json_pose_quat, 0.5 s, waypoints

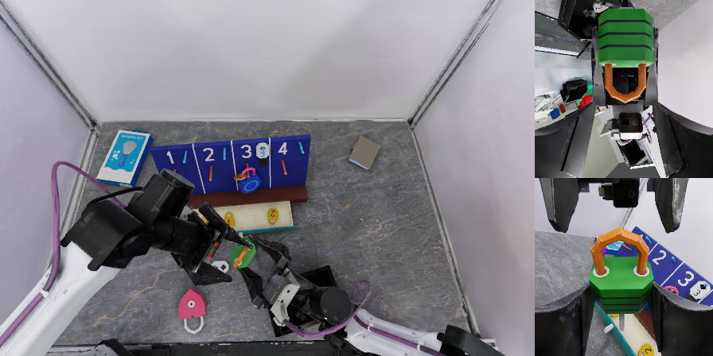R 218 13 232, 49 84 25, 72 -54 43, 58. L 189 30 296, 1 -62 -79, 73 -53 43, 66. Camera 56 -23 877, 47 -2 -88, -2 -100 1
{"right": {"position": [0.218, 0.013, 0.232], "rotation": [0.226, -0.447, -0.420, -0.757], "gripper": 0.058}, "left": {"position": [0.189, 0.030, 0.296], "rotation": [0.301, 0.866, 0.378, -0.127], "gripper": 0.066}}

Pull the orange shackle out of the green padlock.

{"right": {"position": [0.217, 0.013, 0.232], "rotation": [0.228, -0.447, -0.421, -0.756], "gripper": 0.016}, "left": {"position": [0.202, 0.026, 0.274], "rotation": [0.308, 0.872, 0.361, -0.120]}}
